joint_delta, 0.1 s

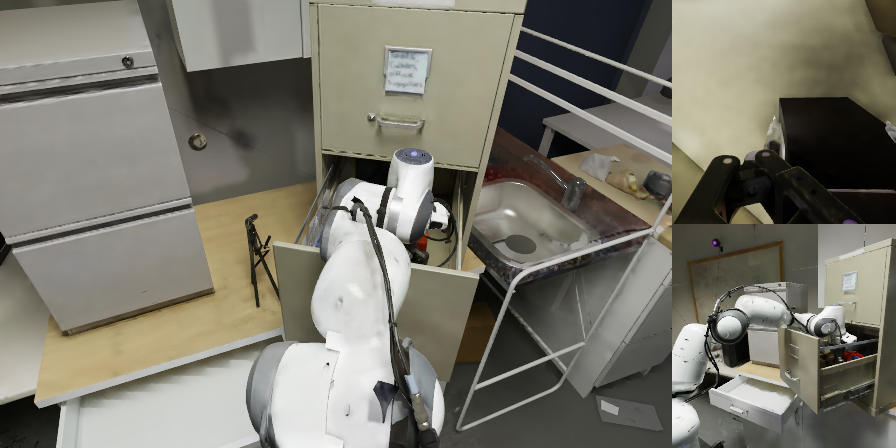R joints -12 24 -23 -85 11 116 28, 625 -361 192, 16 -7 -99, 90 43 11, 73. Camera -53 4 929, 75 -23 -63, -30 -95 -1

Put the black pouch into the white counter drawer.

R500500500501500499500459
